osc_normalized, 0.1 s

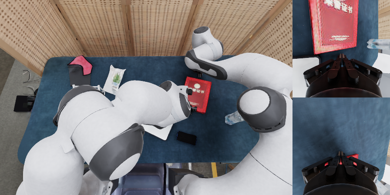R 667 -337 31, -18 -30 -94, -25 -91 34, 1. L 403 -257 31, -8 -57 -82, -22 -79 57, 1. Camera 155 -5 857, 37 2 -93, 5 -100 0

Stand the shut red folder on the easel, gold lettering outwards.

[-0.002, 0.000, -0.013, 0.000, 0.000, 0.000, 1.00, 0.004, 0.000, -0.014, 0.000, 0.000, 0.000, 0.99]
